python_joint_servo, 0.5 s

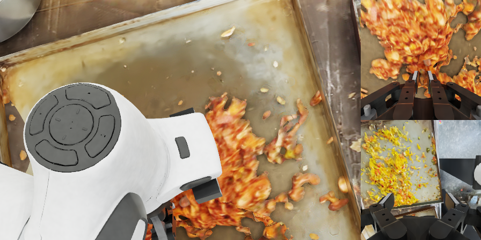R joints -1 -41 -1 -153 -1 112 45, 332 -285 324, 0 0 -100, -100 3 0, 85. L joints 3 9 -15 -157 7 164 7, 378 174 49, -2 0 -100, -94 -33 2, 15. Camera 284 34 754, 26 16 -95, 4 -99 -16
right.servo_j([-0.015, -0.711, -0.020, -2.666, -0.018, 1.960, 0.790])
right.gripper.move(0.085)
left.servo_j([0.053, 0.149, -0.266, -2.733, 0.123, 2.858, 0.120])
left.gripper.move(0.015)

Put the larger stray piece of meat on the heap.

left.servo_j([0.044, 0.141, -0.262, -2.751, 0.129, 2.881, 0.107])
left.gripper.move(0.016)
